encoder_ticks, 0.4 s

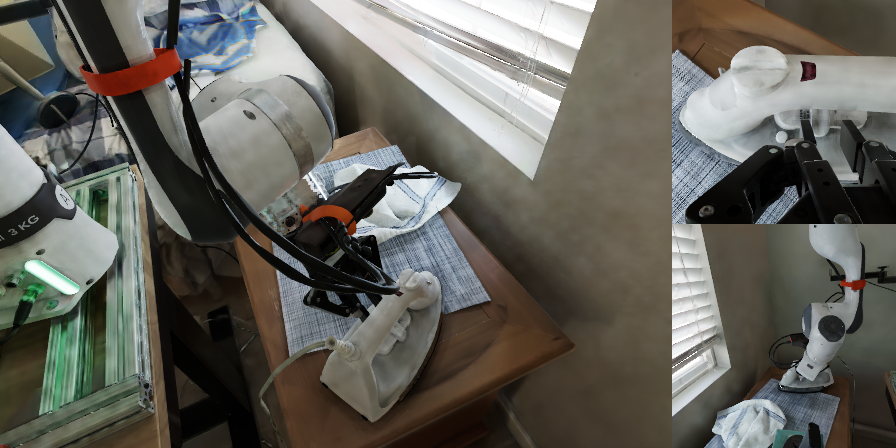R joints -24 30 -4 -142 -138 151 -8, 376 -248 82, 27 -54 -80, -88 -47 2, 26. Camera 273 -488 551, 19 65 -74, 91 -40 -12
1775,2385,2003,436,476,3768,1961,26

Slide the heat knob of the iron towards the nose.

1765,2417,2012,458,453,3757,2000,26
